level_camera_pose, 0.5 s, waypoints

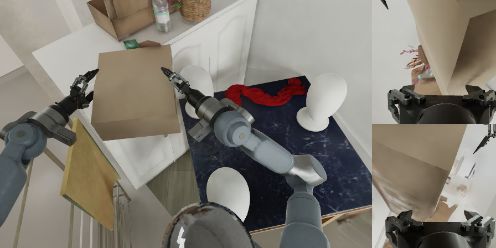R -99 563 595, -62 4 79, -34 -92 -22, 100. L -342 567 600, 43 12 89, -36 93 5, 100. Camera 1117, -6 82 58, 100 8 0
R475641399438504579466408478100 L415642400543512589464593505100

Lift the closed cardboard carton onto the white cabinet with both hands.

R465637397433503574469408475095 L415636399546511588465593507095
